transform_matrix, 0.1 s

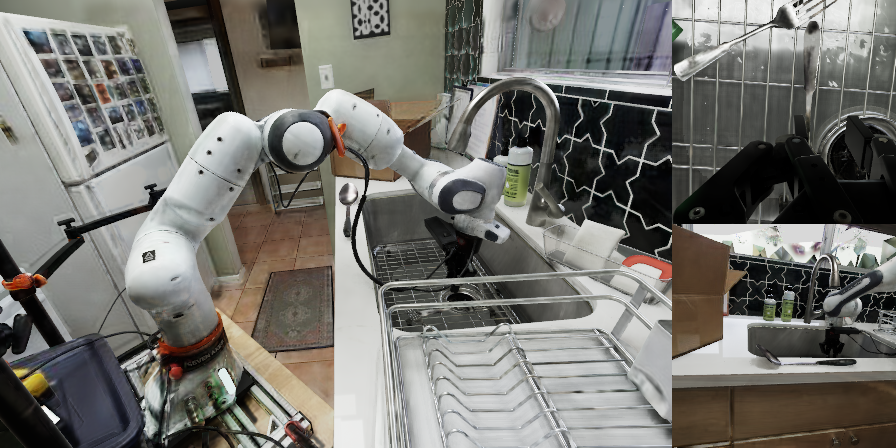R 585 -281 122, -19 16 -97, 66 75 -1, 35. Camera -119 -630 707, 60 67 -44, 70 -70 -12
matrix: -0.728 0.659 -0.190 0.585 0.639 0.753 0.160 -0.281 0.248 -0.005 -0.969 0.122; gripper: 0.035

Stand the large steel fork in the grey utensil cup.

matrix: -0.723 0.666 -0.187 0.586 0.646 0.746 0.161 -0.284 0.247 -0.004 -0.969 0.110; gripper: 0.029
